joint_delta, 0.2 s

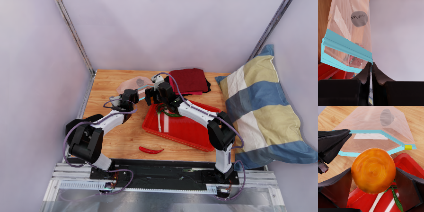R joints 43 113 87 0 2 10, 418 87 172, 68 59 -45, 59 -79 -14, 80. L joints -20 87 49 10 -25 -113, 446 189 178, 89 13 -43, 40 24 89, 2. Camera -166 32 995, 53 1 -85, 3 -100 1

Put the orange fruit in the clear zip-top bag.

R501575569530483491460 L500500500500500500498
